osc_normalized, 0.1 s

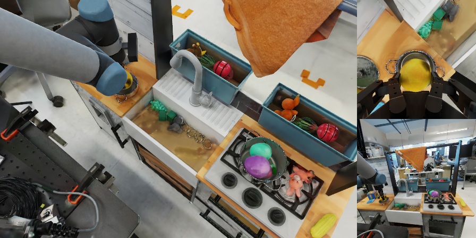R 637 96 64, 3 -2 -100, -71 -70 0, 51. Camera 358 -390 772, 35 29 -89, 64 -77 0

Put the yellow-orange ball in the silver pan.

[0.001, 0.000, -0.020, 0.000, 0.000, 0.000, 0.73]
